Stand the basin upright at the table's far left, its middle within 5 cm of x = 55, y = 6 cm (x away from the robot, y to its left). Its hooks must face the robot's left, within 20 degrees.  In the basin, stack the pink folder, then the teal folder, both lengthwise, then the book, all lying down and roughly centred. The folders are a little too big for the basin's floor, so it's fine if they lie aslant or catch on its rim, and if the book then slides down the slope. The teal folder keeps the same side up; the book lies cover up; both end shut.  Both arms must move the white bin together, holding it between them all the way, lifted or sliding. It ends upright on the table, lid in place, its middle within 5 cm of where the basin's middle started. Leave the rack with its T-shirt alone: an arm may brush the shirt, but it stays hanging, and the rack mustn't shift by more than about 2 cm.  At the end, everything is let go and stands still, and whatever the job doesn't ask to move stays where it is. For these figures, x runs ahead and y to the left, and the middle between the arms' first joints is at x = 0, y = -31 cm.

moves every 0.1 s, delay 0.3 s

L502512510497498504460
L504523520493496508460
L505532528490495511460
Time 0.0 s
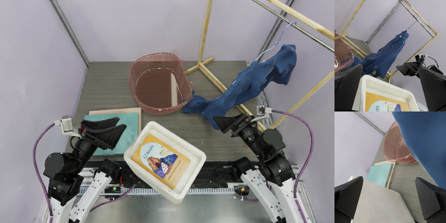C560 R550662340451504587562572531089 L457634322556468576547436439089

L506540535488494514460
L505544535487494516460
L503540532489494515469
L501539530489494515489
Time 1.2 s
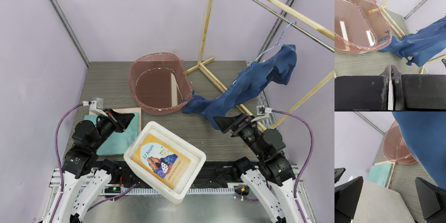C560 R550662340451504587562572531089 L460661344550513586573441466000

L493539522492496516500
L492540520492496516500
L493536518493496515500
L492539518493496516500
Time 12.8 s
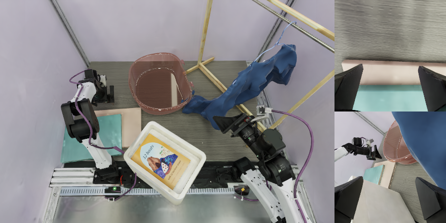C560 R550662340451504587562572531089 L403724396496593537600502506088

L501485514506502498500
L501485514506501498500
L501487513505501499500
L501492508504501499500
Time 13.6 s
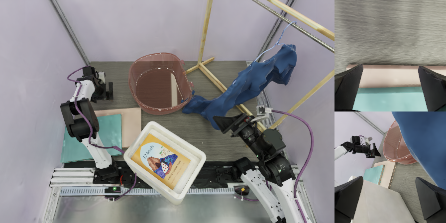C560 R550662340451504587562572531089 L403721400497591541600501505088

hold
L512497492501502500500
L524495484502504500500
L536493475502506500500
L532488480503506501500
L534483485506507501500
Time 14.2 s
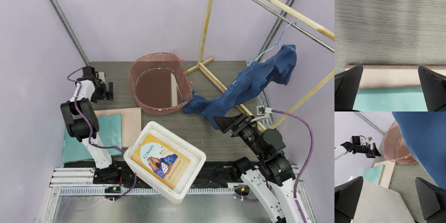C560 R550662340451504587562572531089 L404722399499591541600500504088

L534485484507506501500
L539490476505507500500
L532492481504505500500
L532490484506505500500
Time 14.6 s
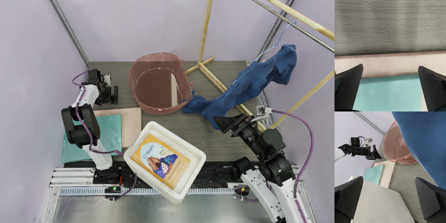C560 R550662340451504587562572531089 L413720393501591542600500497088

L532492483507505500500
L539494477507507500500
L532493483506505500500
L530493484507504500500
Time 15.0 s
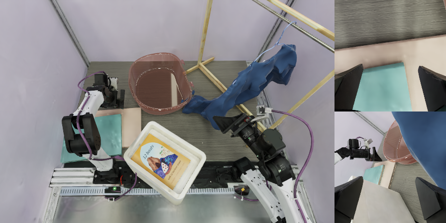C560 R550662340451504587562572531089 L421718387505589545599500490088

L530496483507503500500
L537501475506505500500
L529499481505503500500
L528499485506503499500
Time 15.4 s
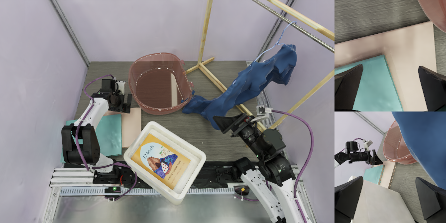C560 R550662340451504587562572531089 L433716381510586550598500480088

L528503486506502499500
L536508480506504499500
L529505484506503499500
L529503490507503498500
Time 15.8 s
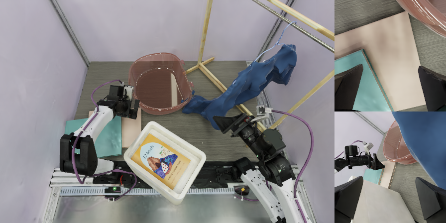C560 R550662340451504587562572531089 L442716375514584552596500473088

L531503494508503498500
L537505493508504498500
L533505493507504498500
L526501498507502498500
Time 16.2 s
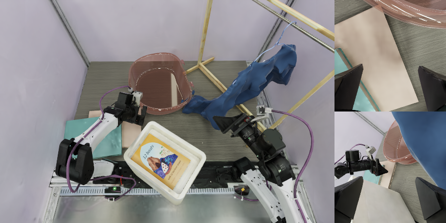C560 R550662340451504587562572531089 L452718369520582553594500466088

L521500501507500498500
L522500501506501498500
L520502499505501498500
L515504500504500499500
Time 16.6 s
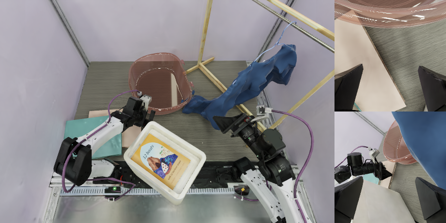C560 R550662340451504587562572531089 L464720366526579555591500458088

L511505499
L510507499502499500500
L509507499
L509507499502499500500
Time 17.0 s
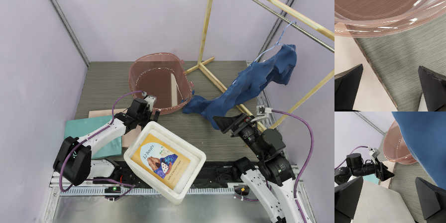C560 R550662340451504587562572531089 L470719365530576558589500454088

L509507498
L506506498501499500500
L503505499
L500505500
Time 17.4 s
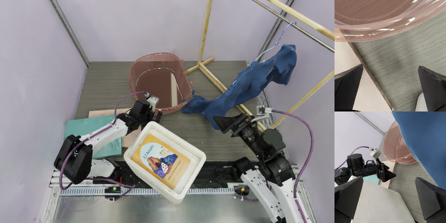C560 R550662340451504587562572531089 L473719365531575558588500452088

L500505500
L500505500
L500505500
L500505499
L499504499
L500502499
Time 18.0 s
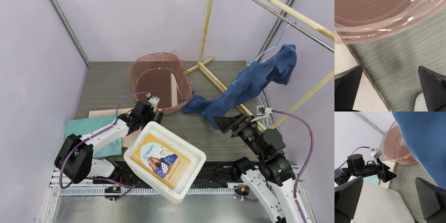C560 R550662340451504587562572531089 L474719365532575559588500452088

hold
hold
hold
hold
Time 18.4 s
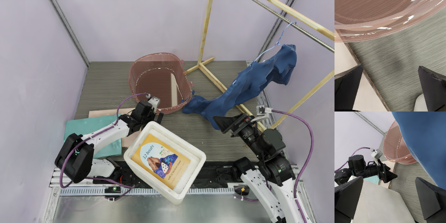C560 R550662340451504587562572531089 L474721365531575559588500453088

hold
L500514500
L500527500
L500532500
L501527501
L504513506503500498500
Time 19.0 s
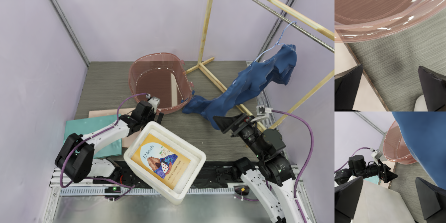C560 R550662340451504587562572531089 L474721365531574560589500454088

L506506508505500497500
L504503507504500498500
L501503504
L496500502501499499500
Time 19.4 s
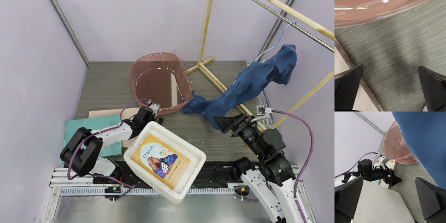C560 R550662340451504587562572531089 L473732363529577557589501454088

L492499500500498500500
L488498499499497500500
L487497498499496500500
L484496497499495500500
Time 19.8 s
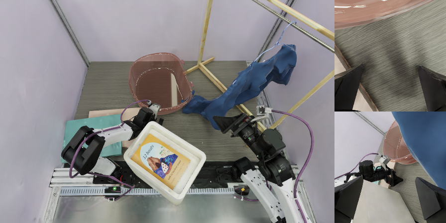C560 R550662340451504587562572531089 L473734364530575559589501454088

L483496496498495501500
L482497495498495501500
L479499494497495502500
L477501492496494503500
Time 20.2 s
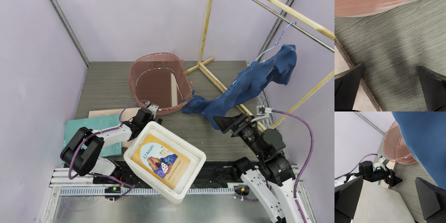C560 R550662340451504587562572531089 L471734363529576559590501456088

L474503490495494503500
L469504487493493504500
L463506484492492504500
L457507479491490505500
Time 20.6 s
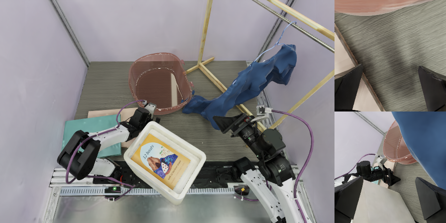C560 R550662340451504587562572531089 L469732363528575560591500458088

L456509476490490506500
L456512473489491506500
L465514476489493507500
L471514476489495506500
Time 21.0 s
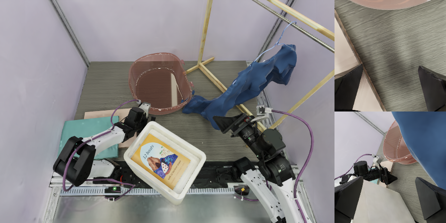C560 R550662340451504587562572531089 L462730363525574562594498465088

L476513477489497505500
L476513476489496504500
L477512476490497504500
L481512477490498503500
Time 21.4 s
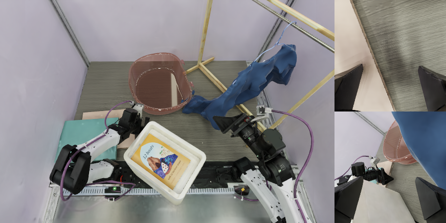C560 R550662340451504587562572531089 L455730361519576562596500471088

L482512478490498503500
L483512478490498503500
L484512478490498503500
L487512479491499502500
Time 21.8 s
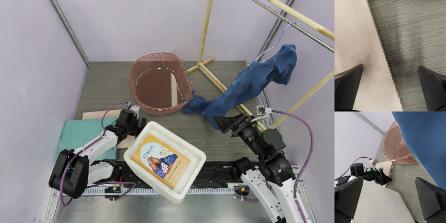C560 R550662340451504587562572531089 L450731359515578561597501475088

L489511480491500502500
L492511482491501502500
L493511482491501502500
L493511483491501502500
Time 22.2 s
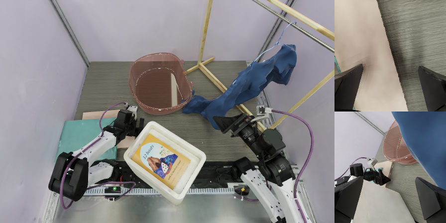C560 R550662340451504587562572531089 L448731358513578561597501478088

L493511483491501502500
L493511483492500502500
L494511484492500502500
L494511484492500502500
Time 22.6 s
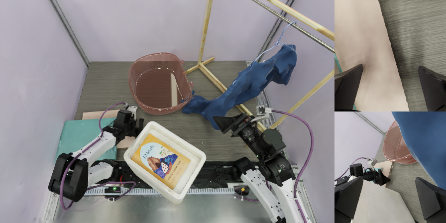C560 R550662340451504587562572531089 L447731357513578561598501478088

L494511485492500502500
L495510485492500502500
L495510486493500502500
L495510486493499502500
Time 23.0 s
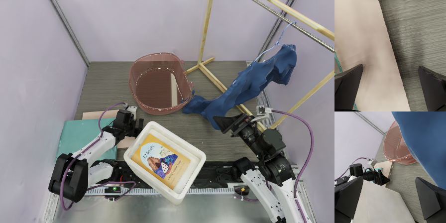C560 R550662340451504587562572531089 L447731357514579560597501477088

L497500488493499502500
L499489490493499502500
L502485492492504503500
L505481496494508502500
L509481505498516502500
L513483510500522502500
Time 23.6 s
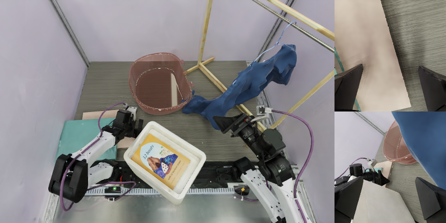C560 R550662340451504587562572531089 L447731356513581558597501477088

L515487511500528503500
L515487512501530503500
L515486514502531502500
L515485515502531501500
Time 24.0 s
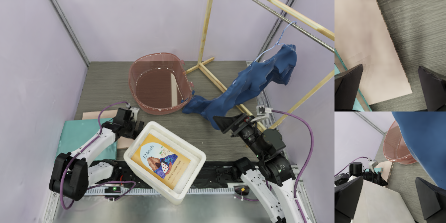C560 R550662340451504587562572531089 L447730351515588546594502465088

L515486515502531501500
L516487514502532501500
L516487514502532501500
L516488513502532501500
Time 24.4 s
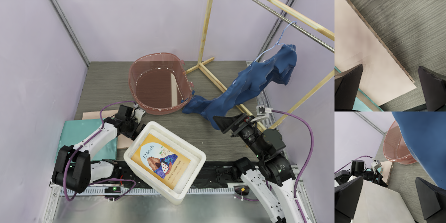C560 R550662340451504587562572531089 L449730351522591535581503442088

L516488513502533501500
L516488512501533501500
L516489511501533501500
L518489511501533501500
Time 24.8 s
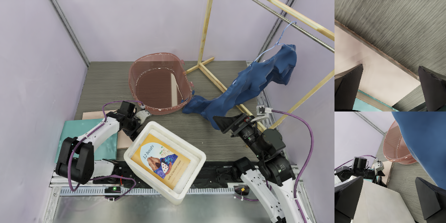C560 R550662340451504587562572531089 L451730351527593524562502422088

L518490509500533501500
L518490509500533501500
L517495509500529500500
L515500508501525500500
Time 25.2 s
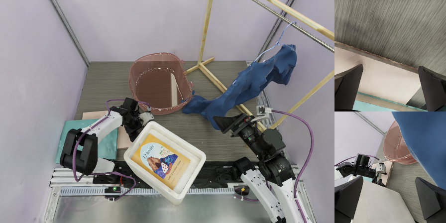C560 R550662340451504587562572531089 L452730352528595512539500408088

L513499507502518498500
L512499508503512497500
L512501508503508497500
L511503508503505497500
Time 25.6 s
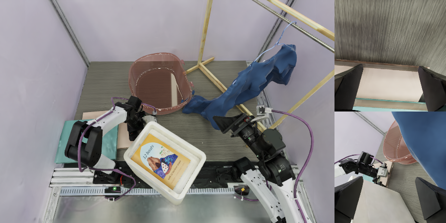C560 R550662340451504587562572531089 L454731352527596501516497401088

L511504508503504496500
L511505508503503496500
L511507507503503496500
L511505507503503496500
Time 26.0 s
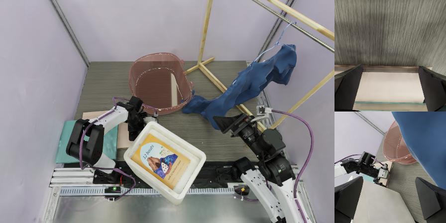C560 R550662340451504587562572531089 L454733352526597499510496401088

L510502507503503496500
L510499507503503497500
L509498507503503497500
L509498506503503497500
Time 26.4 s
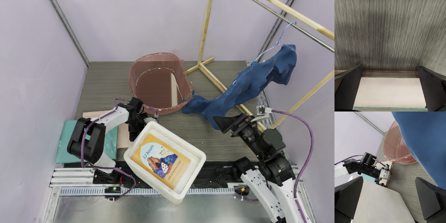C560 R550662340451504587562572531089 L455735353527596499509496401088

L509498506503503497500
L509498506503502497500
L507498505502502498500
L505498504
L502498502
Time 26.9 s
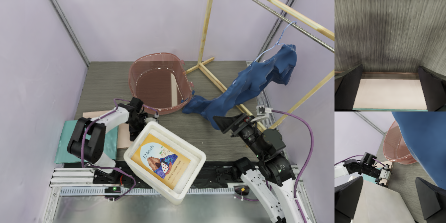C560 R550662340451504587562572531089 L455735353527596500508497400088

L502498502
L501498502
L501498502
L501498502
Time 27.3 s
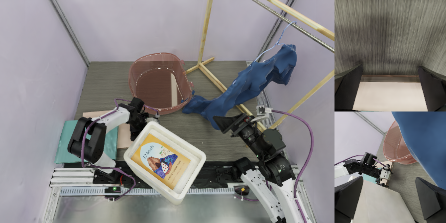C560 R550662340451504587562572531089 L457735354529596500507498400088

L501498502
L500498502
L500498502
L500498502
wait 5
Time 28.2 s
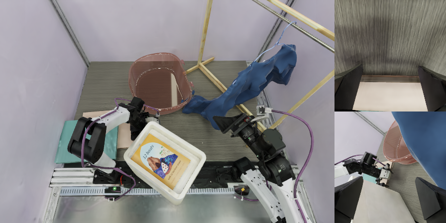C560 R550662340451504587562572531089 L457735354529596501506499400088

L495500499
L490500499
L486500498
L483500497
L479500495
L477500493
L475501491499502500500
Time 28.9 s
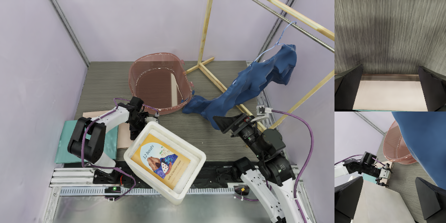C560 R550662340451504587562572531089 L456735355529596501506500400088

L469503489498503502500
L465505487497503504500
L463506486497503505500
L463507485497503505500
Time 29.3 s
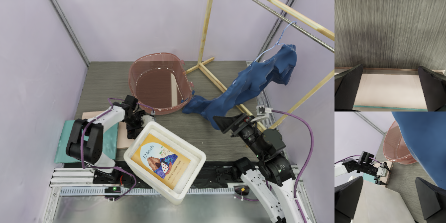C560 R550662340451504587562572531089 L452734357534594503507501400088

L462507484497503506500
L464507483497503506500
L466507483497503507500
L470508483496503507500
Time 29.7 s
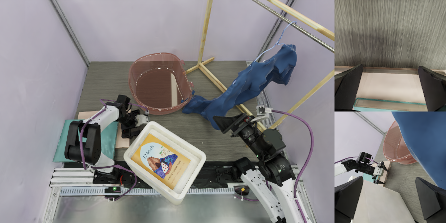C560 R550662340451504587562572531089 L445733357536593504506502400088

L475508484496503507500
L477508484496503507500
L478508485496502506500
L476508485496501506500
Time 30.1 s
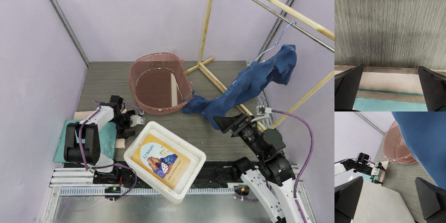C560 R550662340451504587562572531089 L439733357536593504505502400088

L476508485496501507500
L476508485496502507500
L480508485496502507500
L482508486496501507500
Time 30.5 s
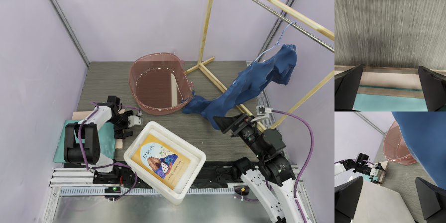C560 R550662340451504587562572531089 L437733356536593504504502400088

L484508486496501507500
L485507486496501506500
L485507486496500506500
L485508486496500506500
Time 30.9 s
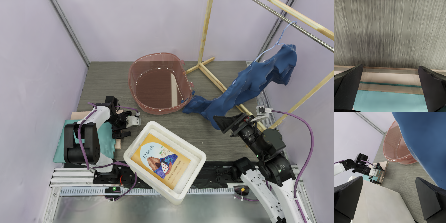C560 R550662340451504587562572531089 L435733356536593503503502400088

L487507488496500506500
L491505490497500505500
L493503493497500504500
L494503493498499503500
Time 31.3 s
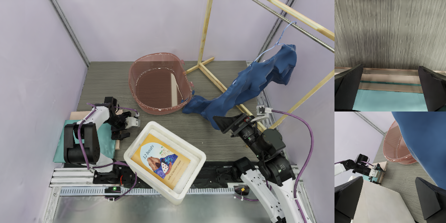C560 R550662340451504587562572531089 L433734355535594502503501400088

L496501496498499502500
L498500498
L498500498
L498500498
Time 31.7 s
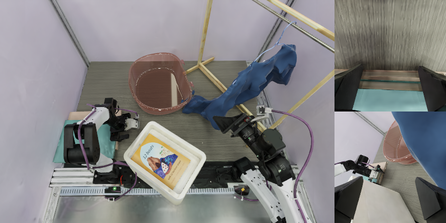C560 R550662340451504587562572531089 L432735353532595501501500400088

L508490498
L518480498
L518463502499496501500
L517448509501493499500
L513445522505486496500
L510450527505481494500
L507462527503477493500
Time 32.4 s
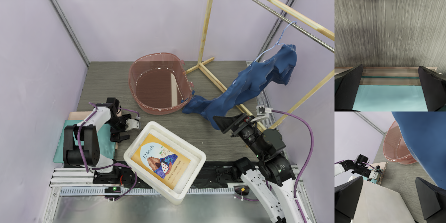C560 R550662340451505587562572531089 L432731351526597497503497400088

L503470530503475493500
L498480532502473493500
L495487534502472493500
L491493536503472493500
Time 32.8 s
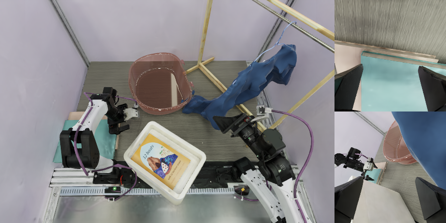C560 R550662340451505587562572531089 L431717358523597506519501402088

L488497539504473493500
L485500542505473493500
L483502545506474494500
L482502547508474494500
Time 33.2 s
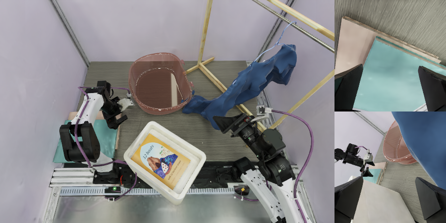C560 R550662340451505587562572531089 L424715363520598509546499411088

L482501548509474495500
L482499549509474495500
L481497550510474495500
L482496551510473495500
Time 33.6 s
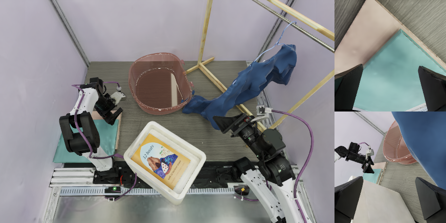C560 R550662340451505587562572531089 L416718369517598511566497425088

L482495550511473495500
L483494550511473496500
L483494550511474496500
L484496547511475496500
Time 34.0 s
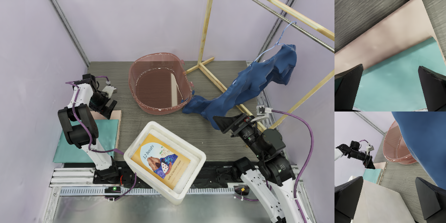C560 R550662340451505587562572531089 L405720378511598516585498448088

L486497544511478496500
L489498540511481496500
L496496535511488496500
L498495534511490496500
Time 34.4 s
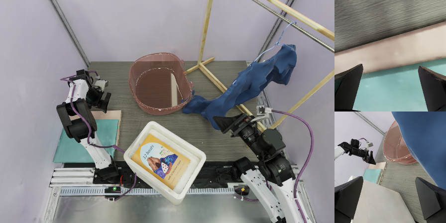C560 R550662340451505587562572531089 L398721385506598520595501469088

L499495533511492496500
L499495534511492497500
L498496533511493497500
L499496532511494497500
